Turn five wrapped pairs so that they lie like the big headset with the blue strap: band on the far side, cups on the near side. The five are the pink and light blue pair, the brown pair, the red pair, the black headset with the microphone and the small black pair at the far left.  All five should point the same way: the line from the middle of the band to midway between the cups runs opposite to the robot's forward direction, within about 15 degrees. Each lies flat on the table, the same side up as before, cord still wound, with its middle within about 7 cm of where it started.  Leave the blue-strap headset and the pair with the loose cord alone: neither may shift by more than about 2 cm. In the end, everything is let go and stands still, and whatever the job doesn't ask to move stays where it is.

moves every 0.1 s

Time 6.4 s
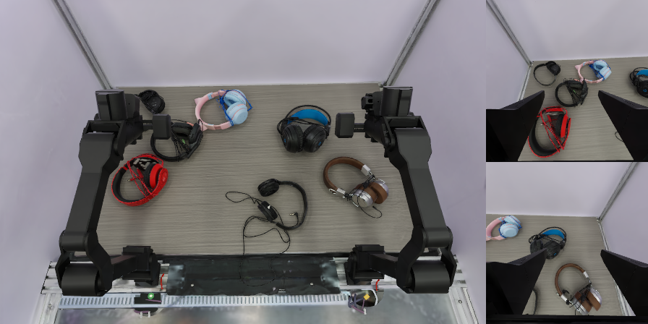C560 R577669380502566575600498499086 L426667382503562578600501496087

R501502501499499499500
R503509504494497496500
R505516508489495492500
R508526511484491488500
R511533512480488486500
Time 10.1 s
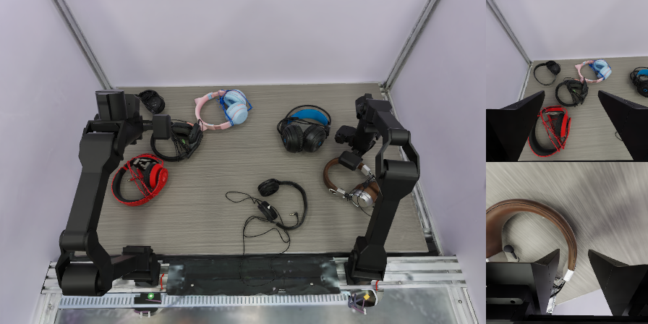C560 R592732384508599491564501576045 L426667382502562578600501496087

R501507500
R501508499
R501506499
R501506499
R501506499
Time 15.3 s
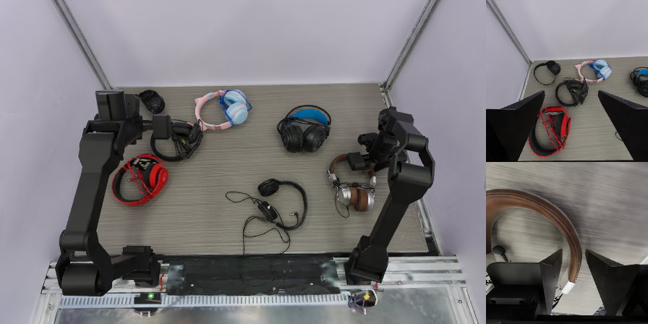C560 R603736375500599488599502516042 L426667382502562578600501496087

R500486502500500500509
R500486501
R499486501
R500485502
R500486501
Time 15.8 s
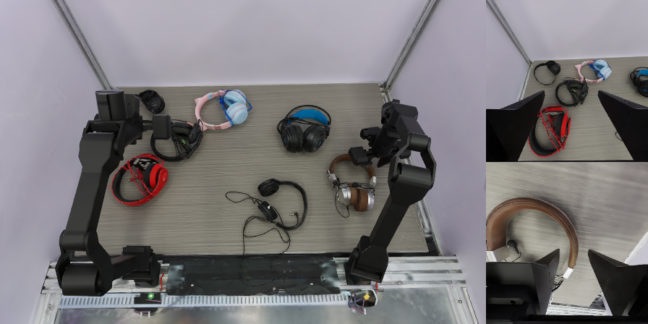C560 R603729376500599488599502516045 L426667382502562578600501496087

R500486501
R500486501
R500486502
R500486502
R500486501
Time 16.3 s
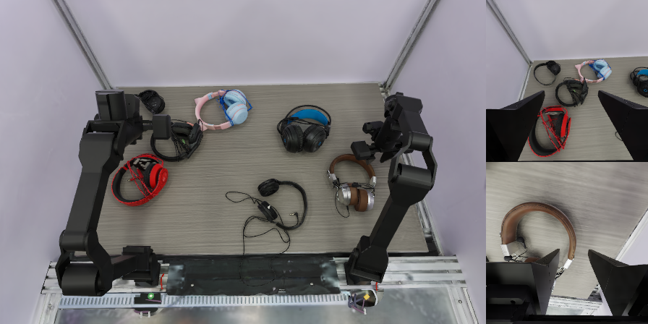C560 R603723377500599488599502516045 L426667382502562578600501496087

R500486501
R500486501
R500486501
R500486501
R500486501
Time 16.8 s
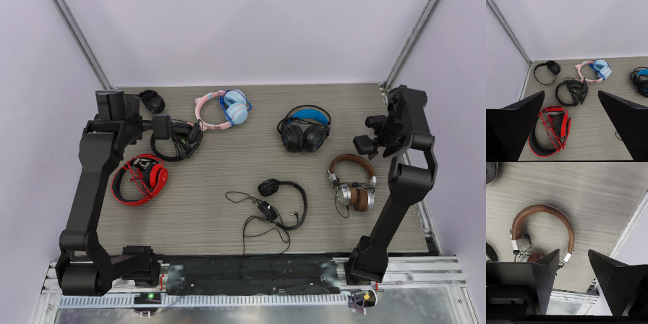C560 R603716377500599488599502516045 L426667382502562578600501496087

R500486501
R500487501
R500487501
R500487501
R500487501
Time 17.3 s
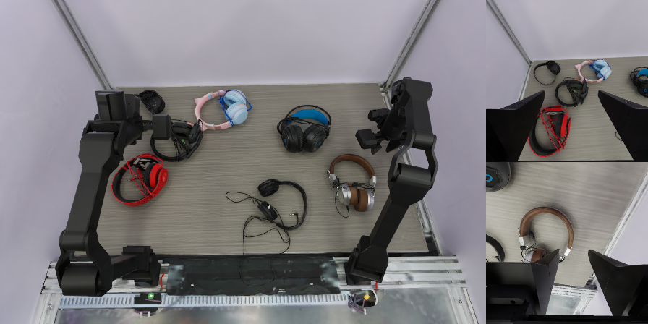C560 R603709378500599488599502516045 L426667382502562578600501496087

R500492500
R500497500
hold
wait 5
L496505499498498499500
L484519497493492495500
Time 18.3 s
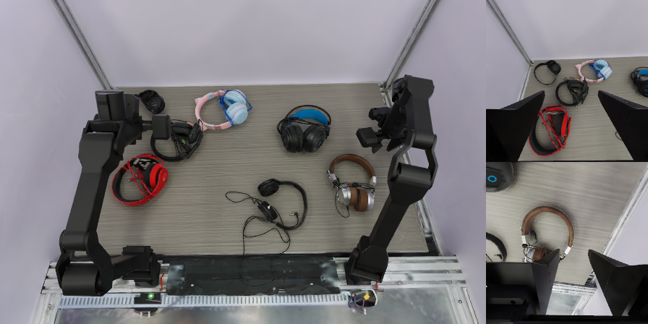C560 R603708378500599488599502516045 L425668382501564577600500498087

L468538492486484490500
L456556484480476484500
L450565474476470480500
L449567463475465477500
L453566453475462474500
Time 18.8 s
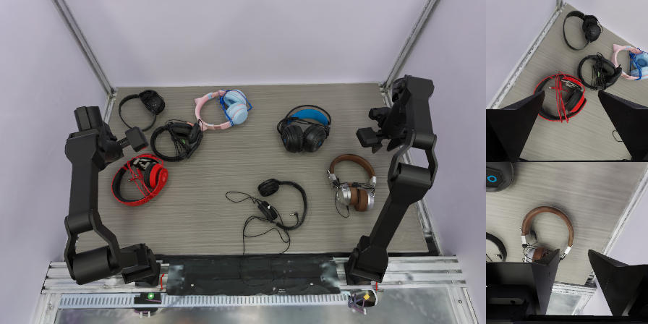C560 R603708378500599488599502516045 L402696369494588547584479549087

L463560447477461474500
L474550447479462475500
L485540453483467478500
L493528463487474482500
L497516478492484489500
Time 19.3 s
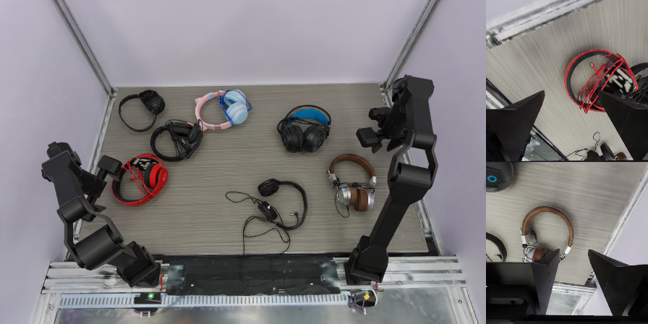C560 R603708378500599488599502516045 L392716347510598519535479591087

L499507491497493496500
L500501498
hold
hold
hold
L502505501500500501464
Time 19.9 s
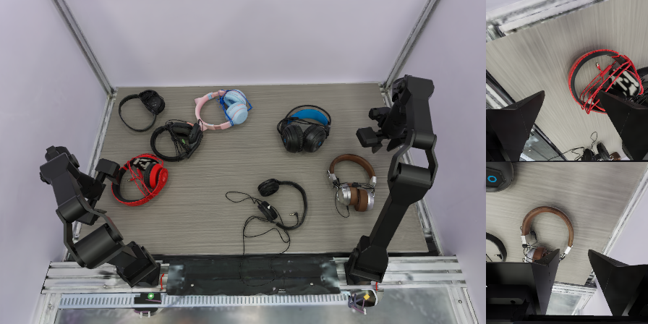C560 R603708378500599488599502516045 L392717346511598518531479593080

L504510501500500502464
L505513501501499502478
L504512501
L504512501501499502507
L505512501500499503500
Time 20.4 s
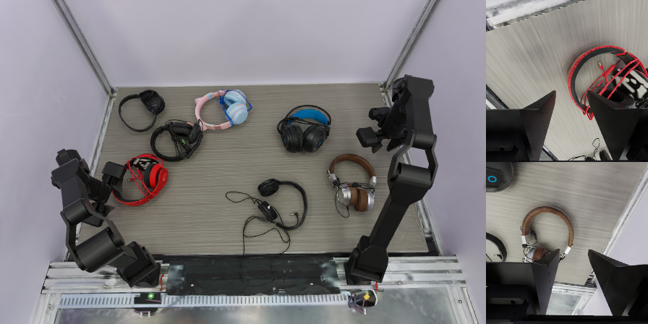C560 R603708378500599488599502516045 L394723347507598520531479593050

L505512501500499503500
L504512501
L504513502501500501500
L503513502
L502513501
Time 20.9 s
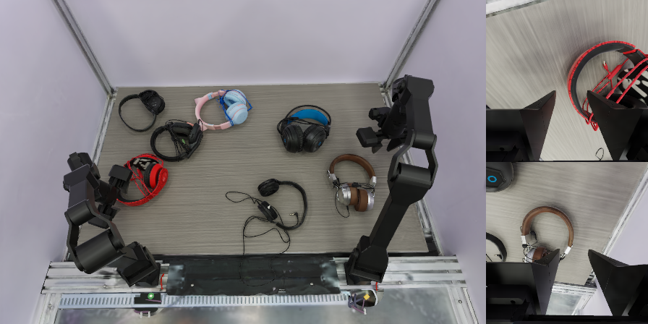C560 R603708378500599488599502516045 L396728348504598521531478592050

L501512502500499501500
L500508501
L500507501
L500508502
L500509501
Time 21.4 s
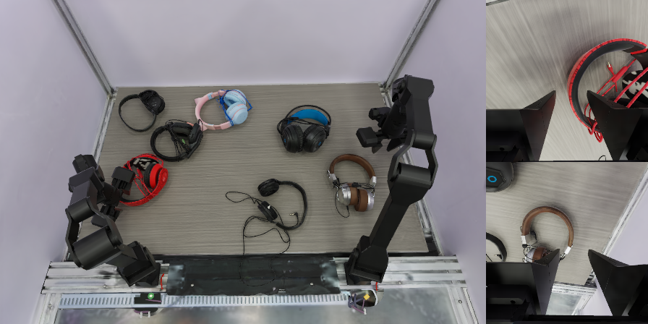C560 R603708378500599488599502516045 L396733349503598522531479593050

L501505501
L501505500
L501506500
L500506501
L500504501
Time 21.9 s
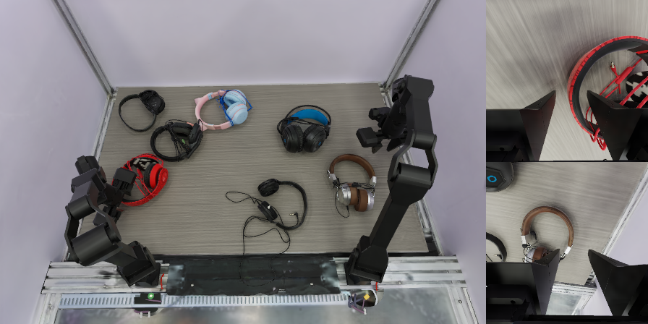C560 R603708378500599488599502516045 L396735349503598522531479593050

L501504500
L500503499499500499460
L500502499499500500460
L500501500500500500464
L501500499500500500485
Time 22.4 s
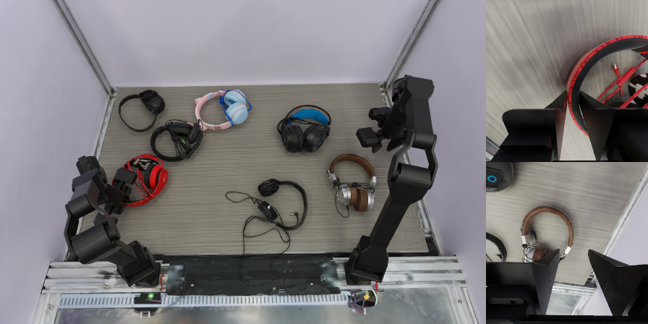C560 R603708378500599488599502516045 L396736349503598521531479593014

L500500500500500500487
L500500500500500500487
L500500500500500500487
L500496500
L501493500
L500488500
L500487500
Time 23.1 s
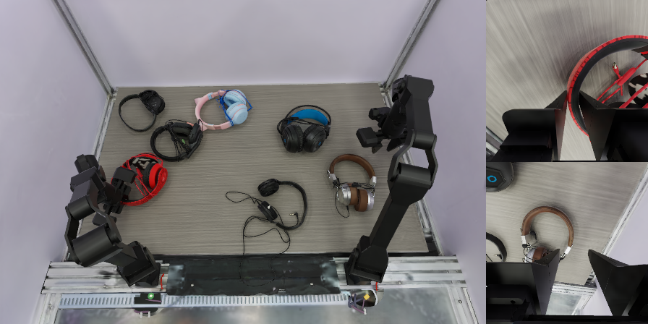C560 R603708378500599488599502516045 L397733349503598521531479593014

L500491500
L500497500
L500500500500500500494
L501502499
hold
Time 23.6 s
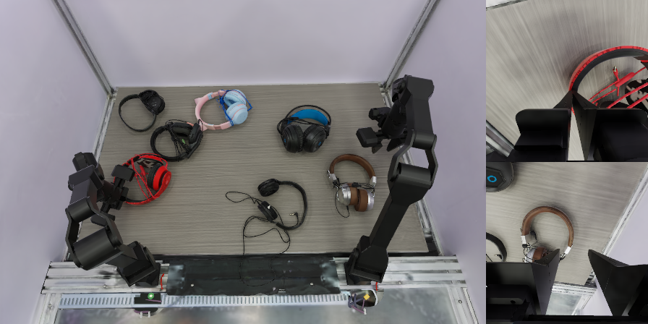C560 R603708378500599488599502516045 L396731349503598522531479593000

L501501498
hold
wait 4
L500500500499500500540
L500501499499500500540
L500501500500500499540
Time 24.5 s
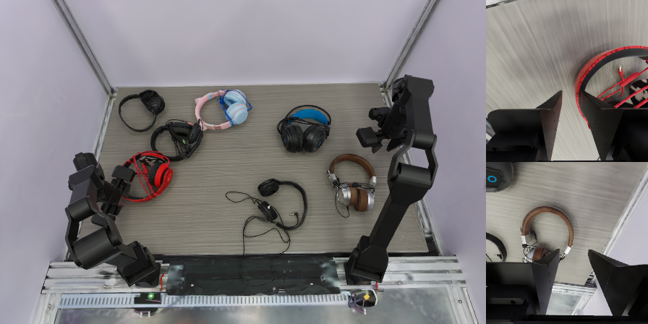C560 R603708378500599488599502516045 L396732349503598520531480593039

L500500500500500500521
hold
hold
hold
hold
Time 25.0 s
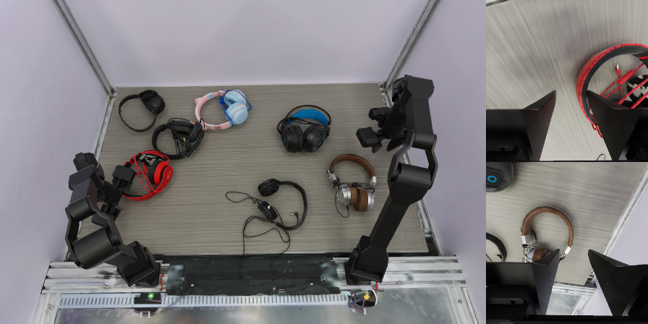C560 R603708378500599488599502516045 L397731349503598521531479593049

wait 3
L503501502499498497500
L507503504497495493500
L508504505496494492500
L508504505496495493500
L505502503498498496500
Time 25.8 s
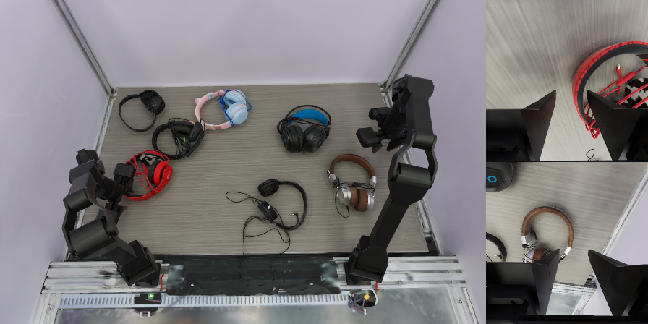C560 R603708378500599488599502516045 L399733351511598517522481596049

L504503503498498497500
L504505503498498497500
L503504502499498497500
L502505501
L502506501
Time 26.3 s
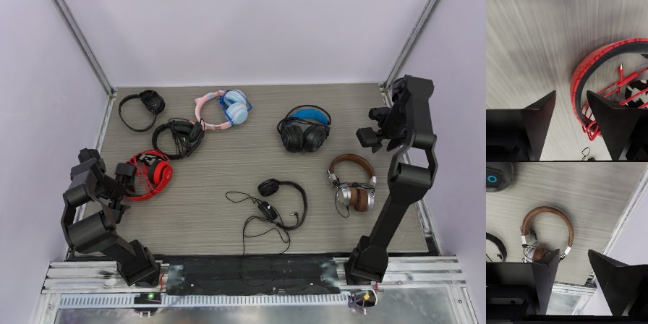C560 R603708378500599488599502516045 L401734352514598515519482597049

L501505500
L501503500
L501504500
L501502500499500500460
L500501500499500500460
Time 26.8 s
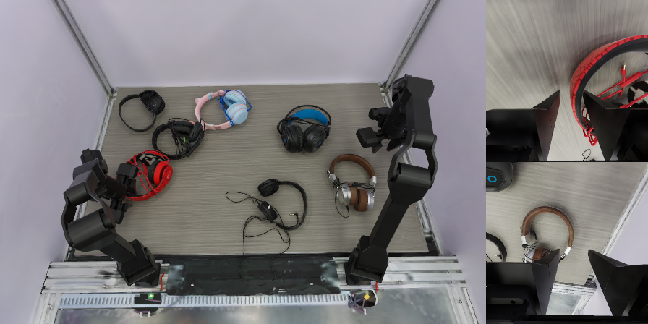C560 R603708378500599488599502516045 L401736353514598515519482596026

L499500499500500500464
L500501499500500500485
L500501499500500500487
L500501499500500500487
L500500500500500500487
L500497500
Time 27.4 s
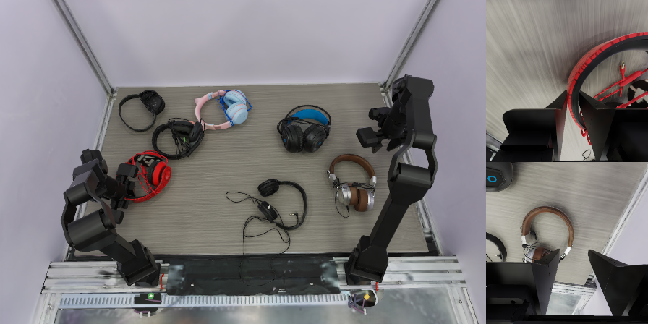C560 R603708378500599488599502516045 L401736352514598515519482597014

L500493500
L500489500
L500486501
L500490501
L500496501
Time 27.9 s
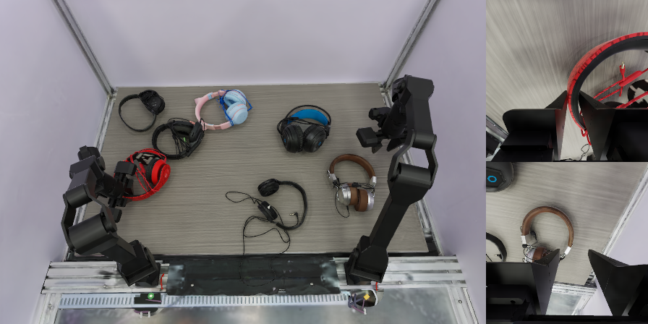C560 R603708378500599488599502516045 L401732352514598514519483597014

hold
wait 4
L498500503500508501490
L495500505499516502490
L494500506499520502490
L494500506499520502490
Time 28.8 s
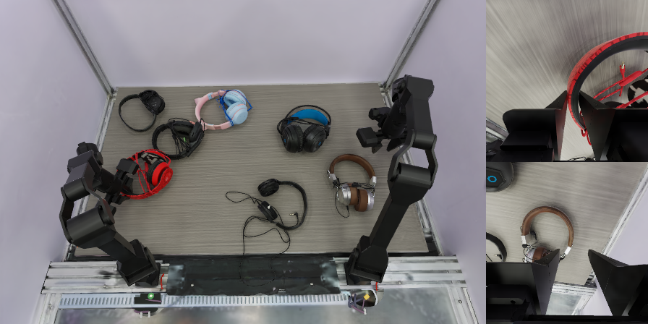C560 R603708378500599488599502516045 L399732354515598511539484591014

L494500506499520502490
L494499507499520502490
L494500507499521501490
L493500507499521501490
L494500505499520500490
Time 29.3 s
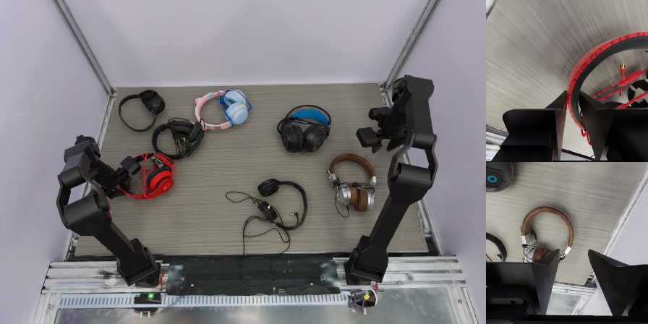C560 R603708378500599488599502516045 L396732357517599504568486572014

L494499506500520500490
L495500506499520500490
L494501506499520500490
L494500506499520500490
L494500506500520499490
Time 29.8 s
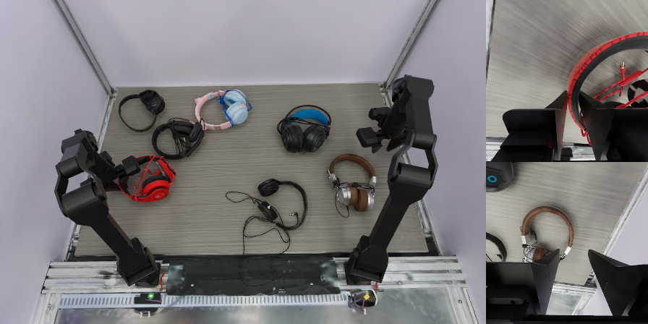C560 R603708378500599488599502516045 L393732360518598498588485544014

L495500507500521500490
L496500508500520500490
L496500508500520500490
L497500509500520500490
L497500509500520501490
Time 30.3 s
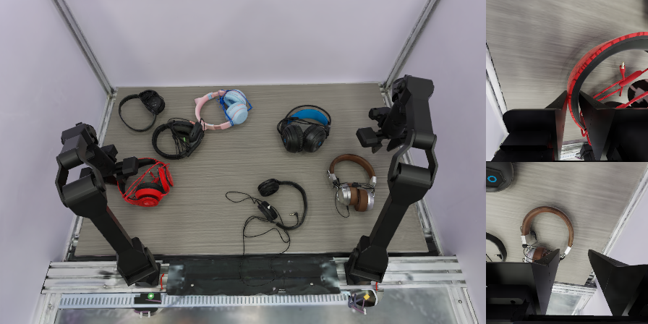C560 R603708378500599488599502516045 L391732364517598492598484511014

L497500510500520502490
L498499511500520502490
L499499511501520501490
L499499510500521501490
L498501510499520501490
